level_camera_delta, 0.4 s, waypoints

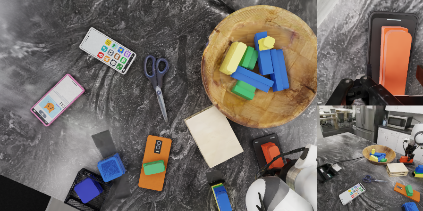R 356 919 -189, 0 100 -1, -94 0 -33, 70. Camera 972, 0 100 -1, 100 0 0

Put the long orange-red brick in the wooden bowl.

R500505504500501501501
